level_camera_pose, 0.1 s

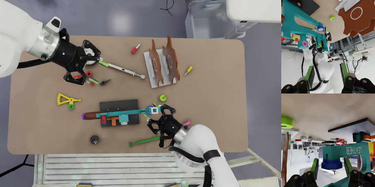R 102 923 -3, -66 50 56, -65 0 -76, 54. L -96 670 124, 70 65 -31, 49 -11 87, 53. Camera 1020, 6 99 8, 100 -6 0
R525731249434550556435500424054 L476668281570565469549489587053

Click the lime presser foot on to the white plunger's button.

R527730248434550556435500424054
